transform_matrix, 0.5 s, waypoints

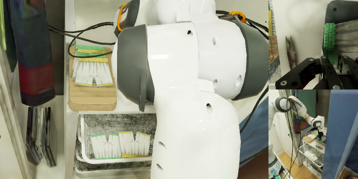R 624 -83 71, -4 -2 -100, 100 6 -5, 17. Camera -10 184 885, 55 -22 -81, -9 -98 20
matrix: -0.065 0.997 -0.045 0.624 0.998 0.064 -0.020 -0.083 -0.017 -0.046 -0.999 0.071; gripper: 0.017

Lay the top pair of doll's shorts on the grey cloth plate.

matrix: -0.082 0.997 -0.007 0.640 0.997 0.082 0.004 -0.078 0.004 -0.006 -1.000 0.070; gripper: 0.000
